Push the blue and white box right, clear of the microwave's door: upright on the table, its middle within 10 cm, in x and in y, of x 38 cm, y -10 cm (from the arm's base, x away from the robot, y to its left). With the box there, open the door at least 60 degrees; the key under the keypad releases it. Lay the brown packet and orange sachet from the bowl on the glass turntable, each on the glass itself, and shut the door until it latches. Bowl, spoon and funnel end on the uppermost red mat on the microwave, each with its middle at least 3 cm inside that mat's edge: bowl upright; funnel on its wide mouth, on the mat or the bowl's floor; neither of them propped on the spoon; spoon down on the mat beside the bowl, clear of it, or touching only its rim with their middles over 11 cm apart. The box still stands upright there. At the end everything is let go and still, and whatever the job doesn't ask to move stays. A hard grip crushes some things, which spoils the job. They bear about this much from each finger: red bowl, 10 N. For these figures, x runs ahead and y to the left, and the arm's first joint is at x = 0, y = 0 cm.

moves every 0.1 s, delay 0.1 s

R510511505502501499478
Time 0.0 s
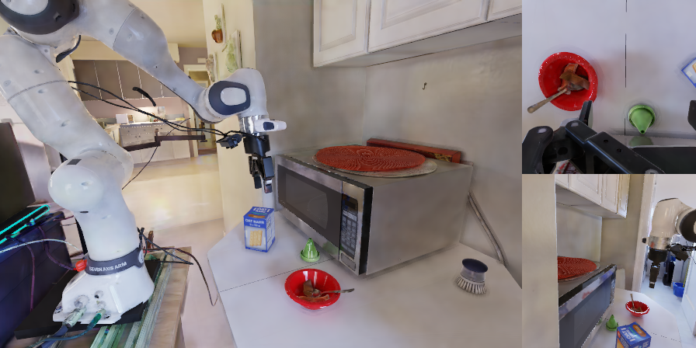C517 R500568431509599486466517593088e394456395

R519521510503503498478
R527531514505504497481
R532538515505505496491
R536540515505505496500
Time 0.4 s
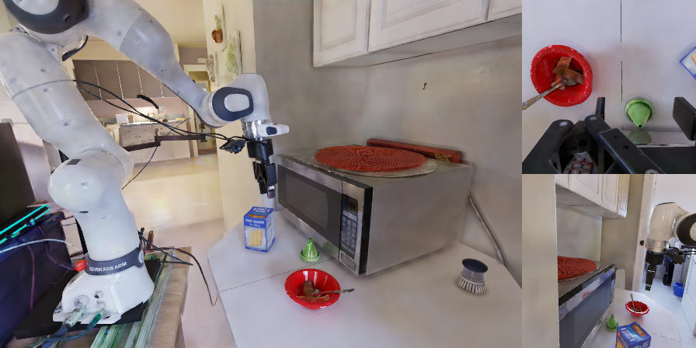C517 R504572434511599489468514594066e399456396

R537539515504505496500
R538538517504506496500
R540536518505506496500
R541536519505506496500
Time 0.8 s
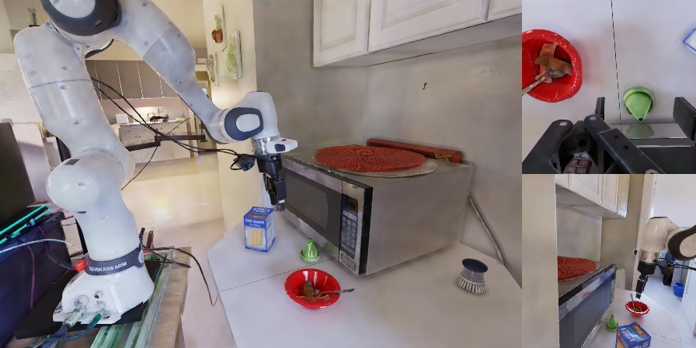C517 R513584438515599493473510596066e413456399

R541536519505505496500
R541537519505505496500
R539535519505505496500
R532527514504504497500
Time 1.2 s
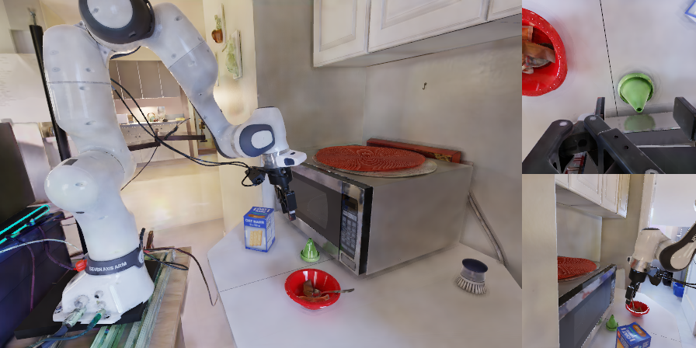C517 R522594443519598498478507597066e428459401

R529523512504504498500
R527519510503503497500
R525516509503503497500
R522514508502503497500
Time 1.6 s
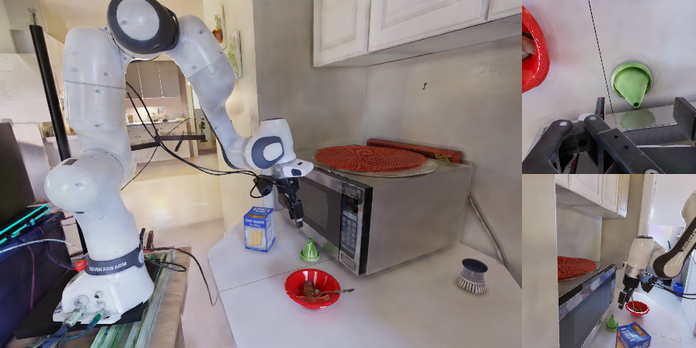C517 R528601446521598501481503598066e439463401

R518512507502502498500
R516510507501502498500
R515508507
R514507507501502498500
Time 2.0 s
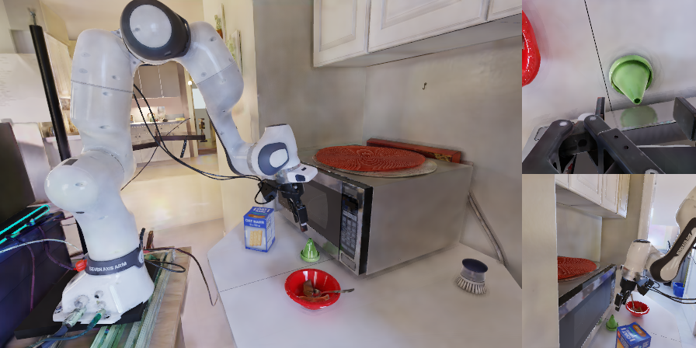C517 R532605447522598503483501598066e444465402

R514507507501501498500
R513507506501501498500
R511505505
R509503504
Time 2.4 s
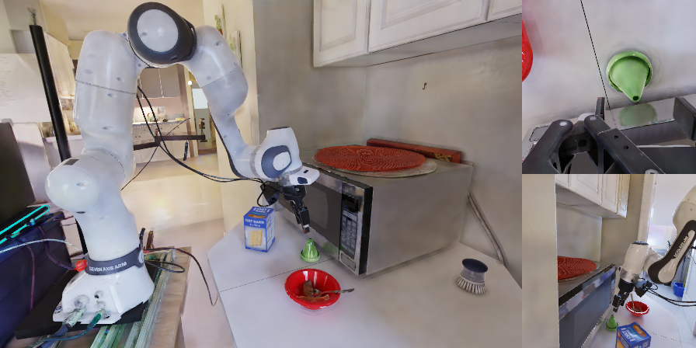C517 R534607449522597504483500599066e447467402

R508501503
R507500503
R506500502
R503500502
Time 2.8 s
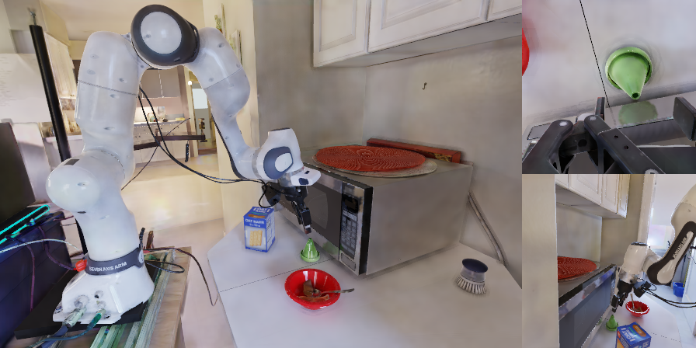C517 R535607449523597504484500599066e448467403

hold
hold
hold
hold
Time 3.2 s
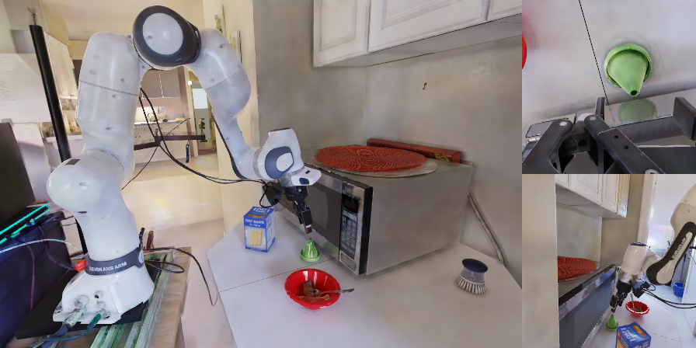C517 R536607450524597503484500599066e449468404

R503515500
R505527500
R506536501
R505531502
R507527503
